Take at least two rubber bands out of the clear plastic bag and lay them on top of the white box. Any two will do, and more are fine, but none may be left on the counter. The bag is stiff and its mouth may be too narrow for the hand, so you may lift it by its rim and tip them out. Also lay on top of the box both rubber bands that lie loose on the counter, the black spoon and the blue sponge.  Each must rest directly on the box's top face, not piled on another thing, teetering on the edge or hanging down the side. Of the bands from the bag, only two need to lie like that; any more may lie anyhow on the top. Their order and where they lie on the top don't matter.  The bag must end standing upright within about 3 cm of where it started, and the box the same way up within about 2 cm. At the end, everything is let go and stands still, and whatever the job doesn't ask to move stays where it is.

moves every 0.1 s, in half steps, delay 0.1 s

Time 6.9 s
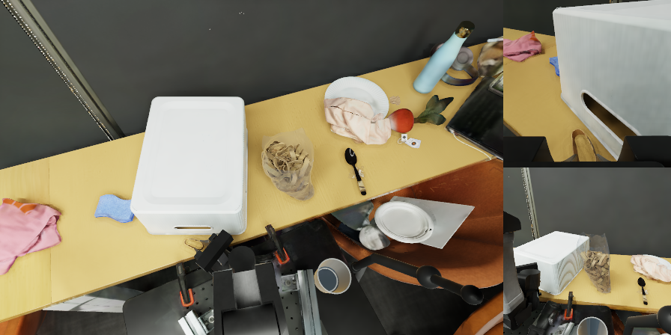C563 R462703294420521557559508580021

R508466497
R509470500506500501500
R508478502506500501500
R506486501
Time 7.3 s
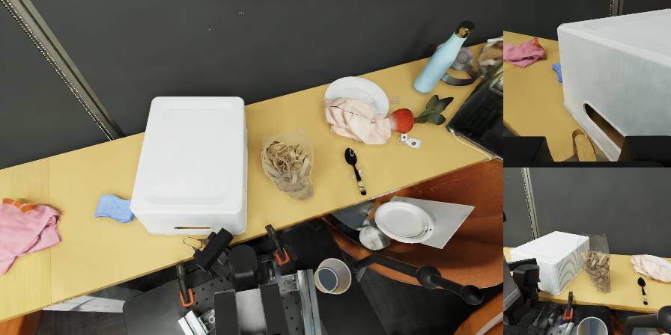C563 R462699294420521556559508581021

R506490501
R506490501
R506490501
R506490501
R506492501
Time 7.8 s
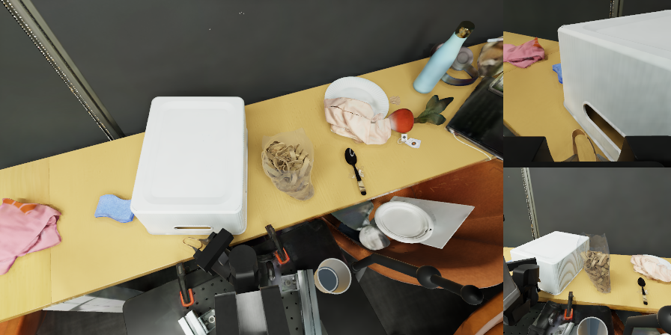C563 R463698294420520556559508581021

R504494502
hold
hold
hold
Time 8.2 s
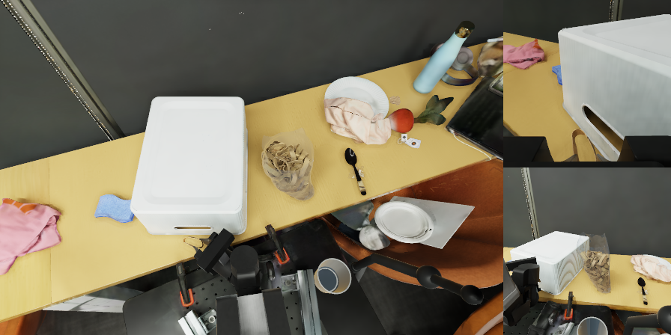C563 R463697294420520556559507581021

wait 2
R501486494
R501472489502502501500
R502444486505502502500
R501432483505504502500
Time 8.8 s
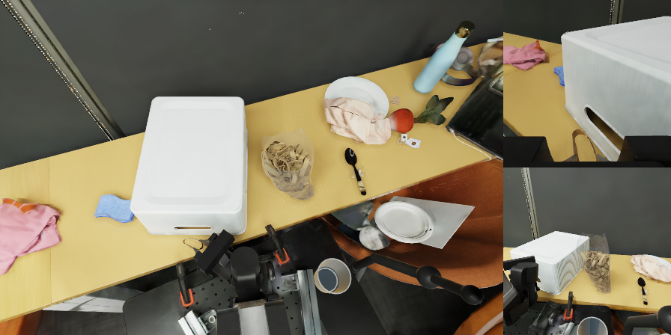C563 R463695292420520556558507581021

R501412478505504504500
R502400477506506505500
R502380481508510506500
R502364490508512506500
